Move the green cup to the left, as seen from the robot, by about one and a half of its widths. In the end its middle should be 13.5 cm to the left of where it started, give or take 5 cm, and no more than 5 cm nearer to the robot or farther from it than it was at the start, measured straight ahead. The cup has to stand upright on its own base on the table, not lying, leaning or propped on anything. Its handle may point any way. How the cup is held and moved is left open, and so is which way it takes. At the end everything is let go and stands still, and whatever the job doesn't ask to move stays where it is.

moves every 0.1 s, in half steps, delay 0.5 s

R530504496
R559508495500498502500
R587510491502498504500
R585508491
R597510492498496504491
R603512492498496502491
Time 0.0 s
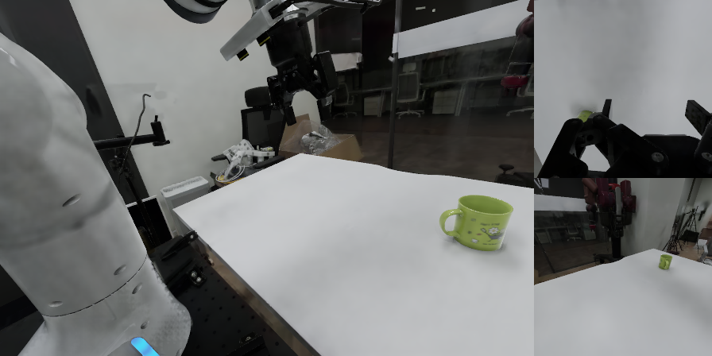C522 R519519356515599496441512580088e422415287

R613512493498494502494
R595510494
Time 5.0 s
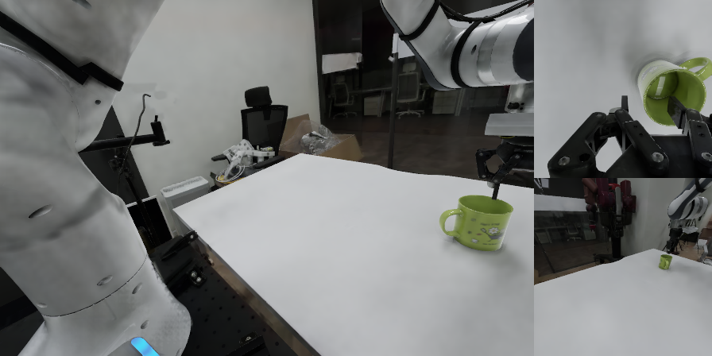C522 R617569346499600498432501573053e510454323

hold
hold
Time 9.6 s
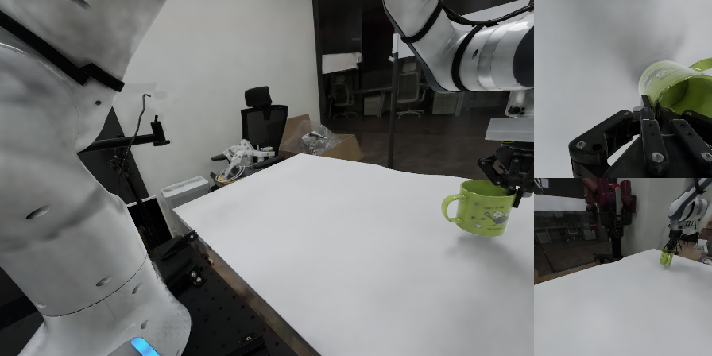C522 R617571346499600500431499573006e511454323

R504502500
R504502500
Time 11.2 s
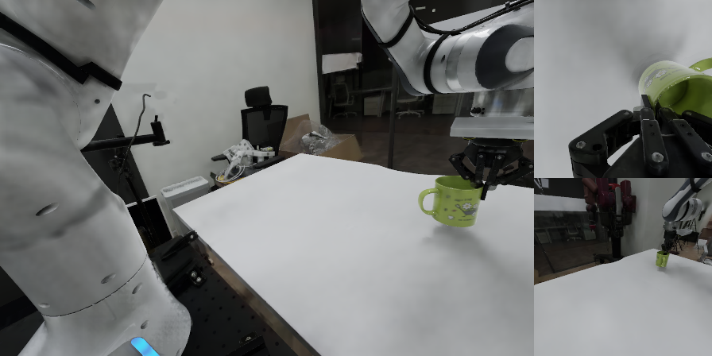C522 R608571359498600498431500573006e507452328

R469518512504500496494
R475522508504500496494
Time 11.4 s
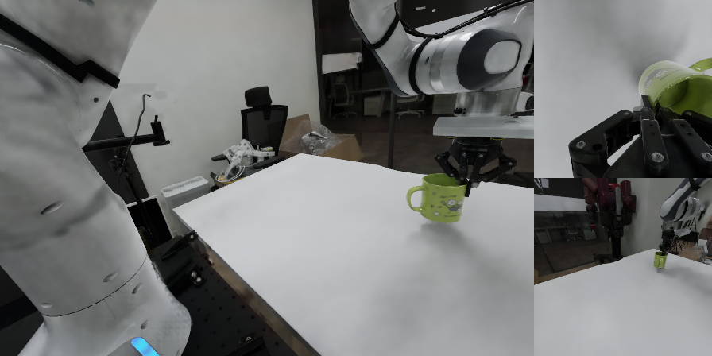C522 R604572364498600498432500573006e505450330

R479522508504500496494
R483520509504500496494
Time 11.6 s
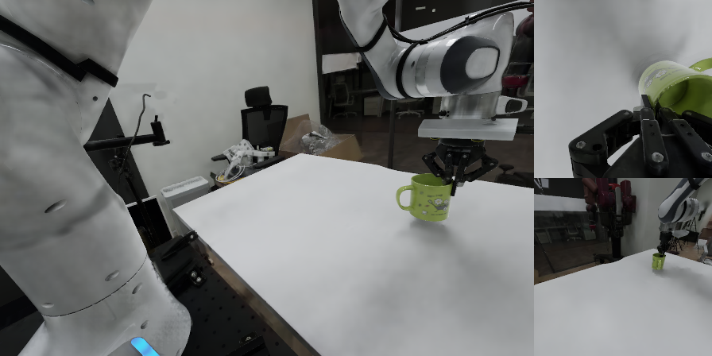C522 R601573366498600498432500573006e504449331

R485520511504500496494
R487522511
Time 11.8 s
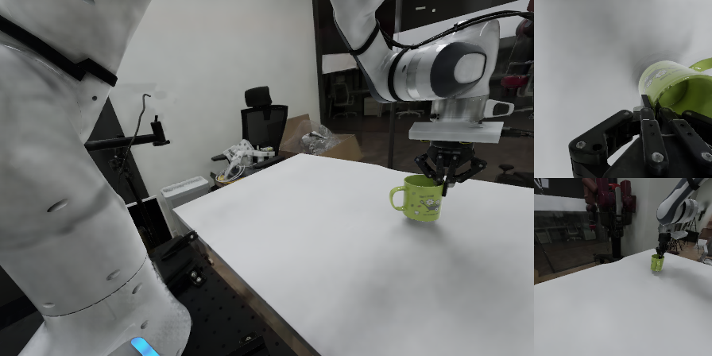C522 R598574369498600498432500573006e503449332

R489524511
R489524511
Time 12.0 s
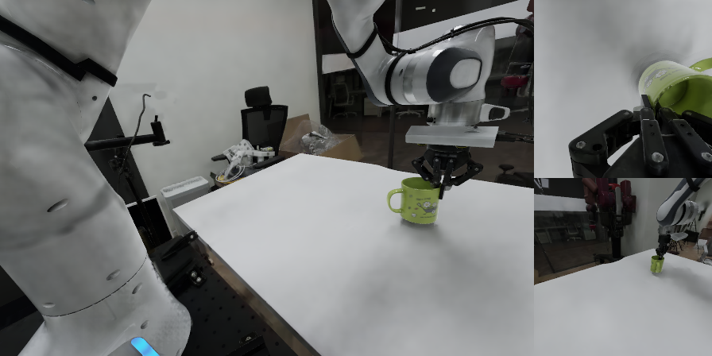C522 R597576369498600498432500573006e503449332

R491520511
R493514509
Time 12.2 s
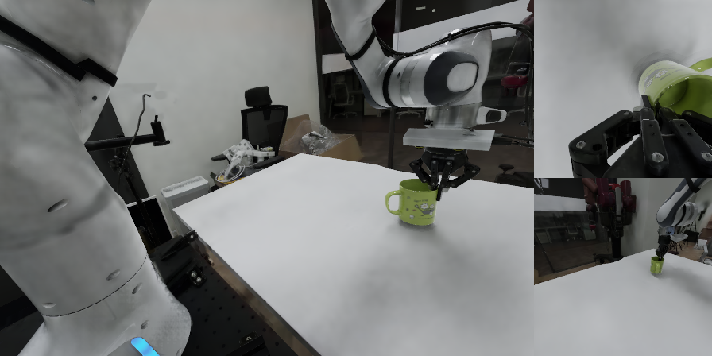C522 R596577369498600498432500573006e503449333

R495508508
R496506506504500494494
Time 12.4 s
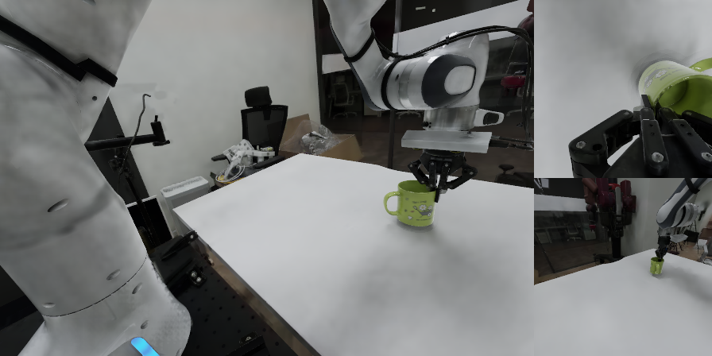C522 R595578369498600498432500573006e503449333

R496504506504500494494
R494504504
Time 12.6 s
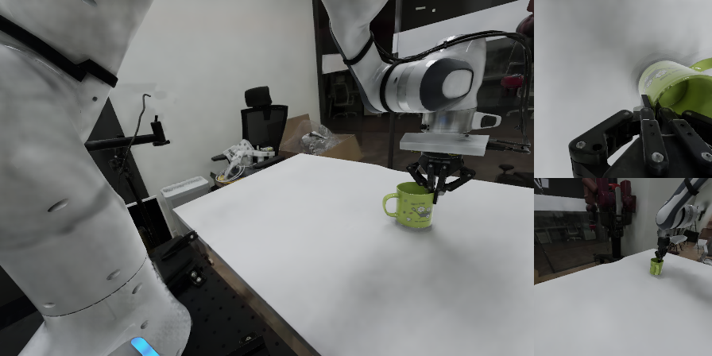C522 R595579370498600498432500573006e503449333

R492500501
R492500499
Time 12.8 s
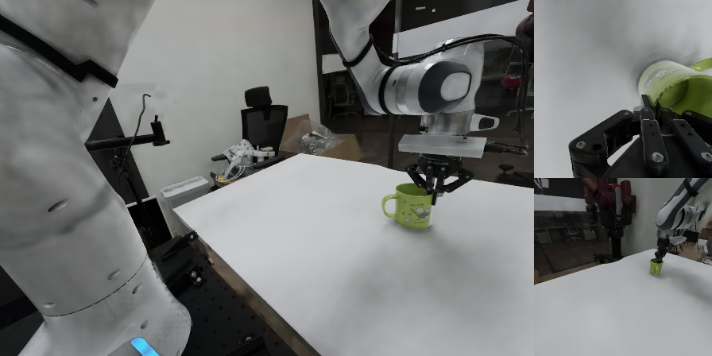C522 R595580370498600498432500573006e503450333

R492500497
R494500498
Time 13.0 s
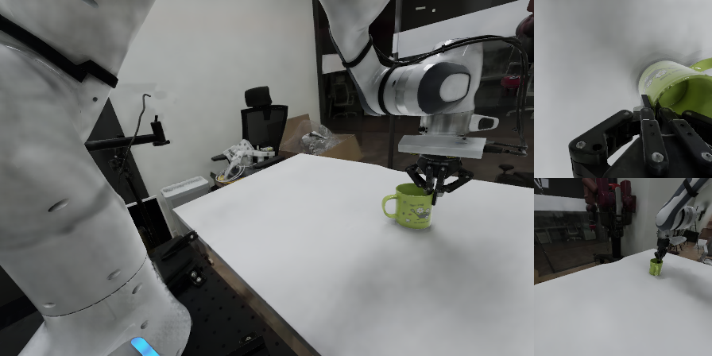C522 R595581371499600499431500573006e503450333

R496500498
hold
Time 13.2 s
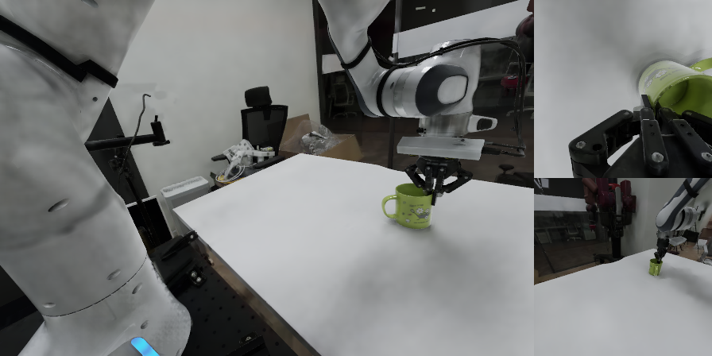C522 R595581371500600499431501573006e503450333

hold
hold
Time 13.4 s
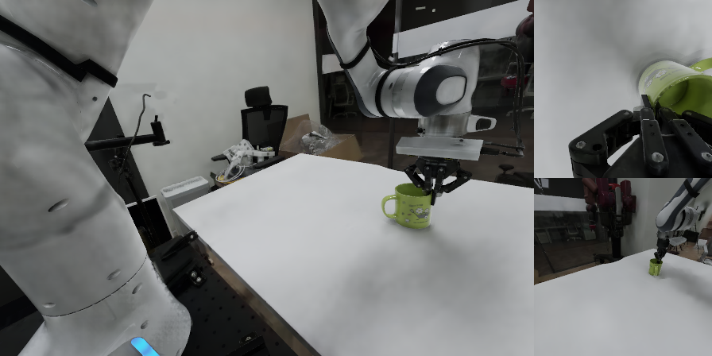C522 R595581371501600500431501573006e503449333

hold
R500500498498500502534
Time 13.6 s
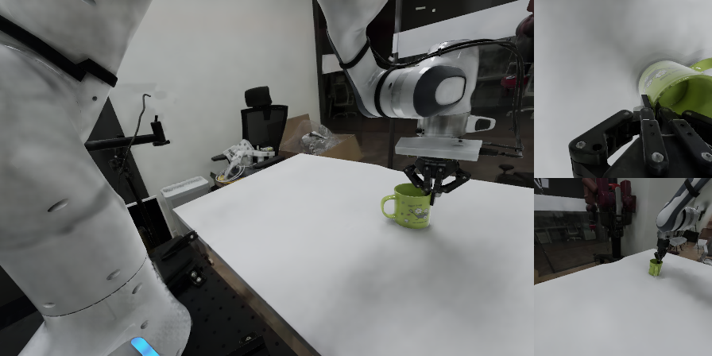C522 R594581371500600500432500573006e503449333

R500500498498500502534
R500500498498500502532
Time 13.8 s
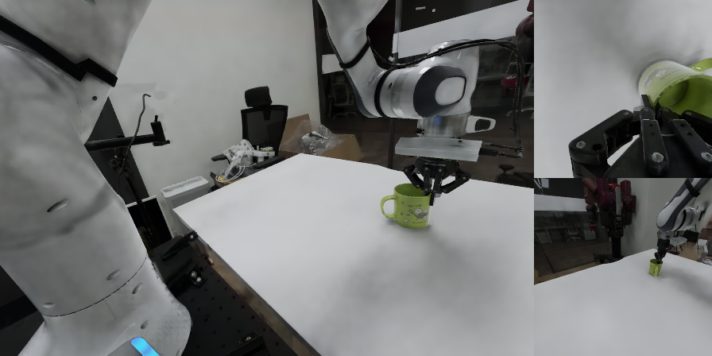C522 R594581371500600500432500573006e503449333

R500500498498500502522
R500500498498500502514
R500500498498500502505
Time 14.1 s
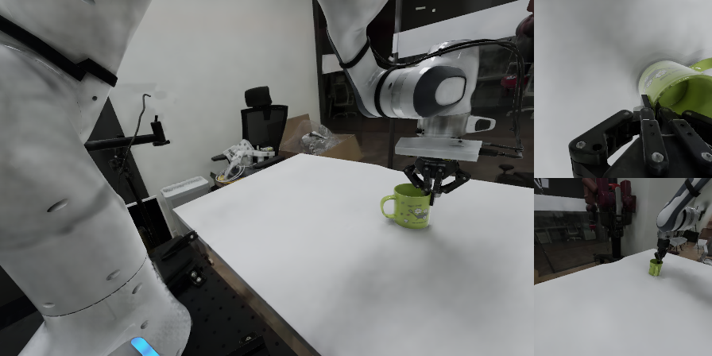C522 R594581371500600500432500573007e503449333

hold
hold
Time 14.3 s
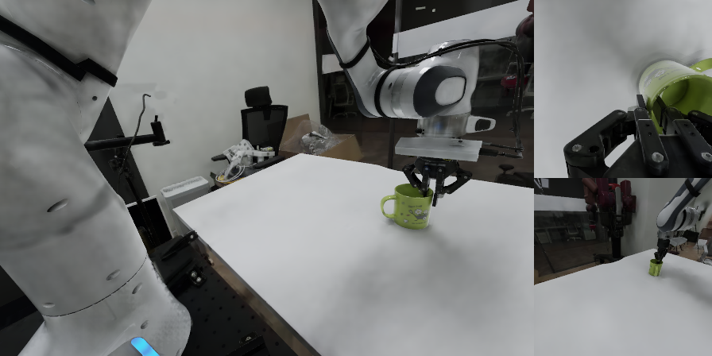C522 R594581371500600500432500573021e503449333

R504500500
R506500500
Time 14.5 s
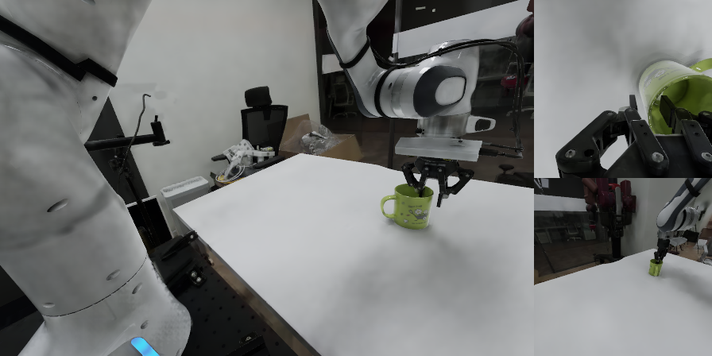C522 R594581371500600500432500573037e503449333

R504500500
R504502500
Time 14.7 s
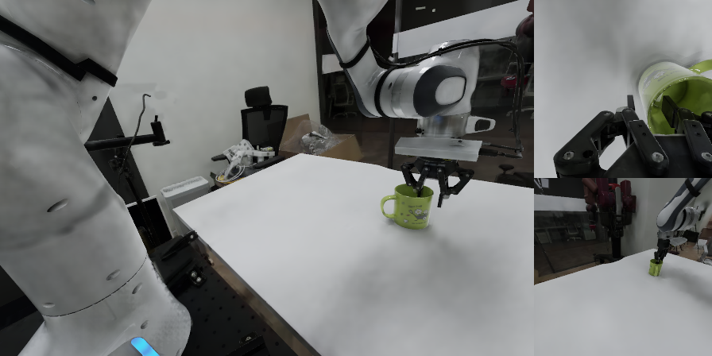C522 R593581371499600500432500573040e503449333

R502504500
R502454502500500500508
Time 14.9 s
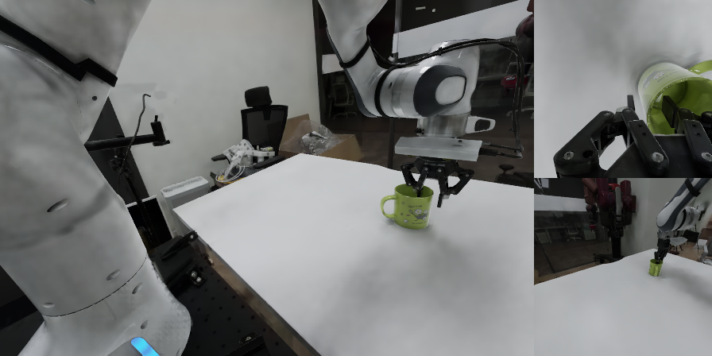C522 R593581371499600500432500573040e503449333

R502406502500500500508
R500360502500500498540
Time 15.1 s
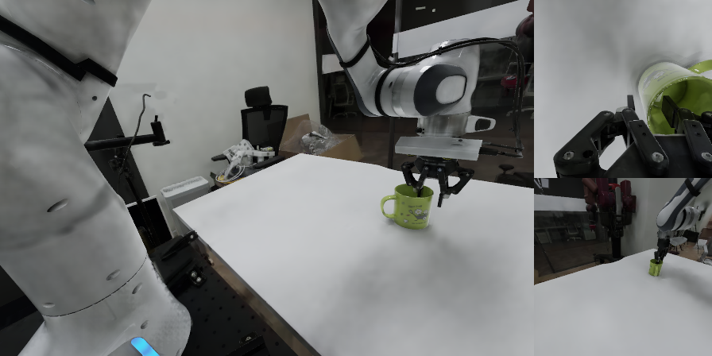C522 R594580371499600500432500573040e503449333

R496332500500500498540
R490374499500500500537
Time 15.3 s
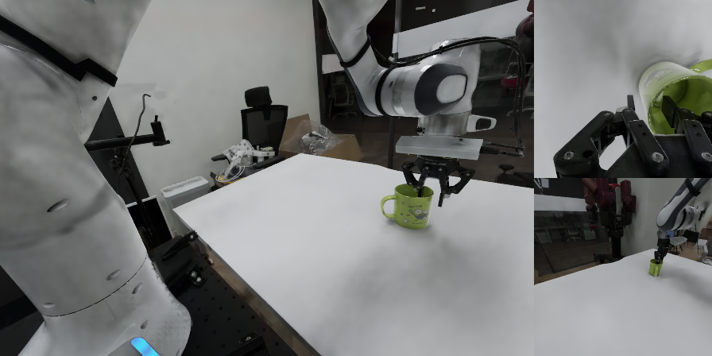C522 R594580371499600500432500573040e503449333

R486428497502500500528
R486480497500500500519
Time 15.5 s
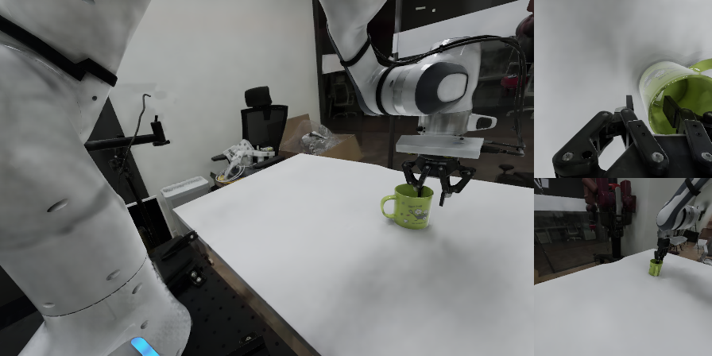C522 R594578371499600499432500573045e502448332

R486510497500500500510
R486518497
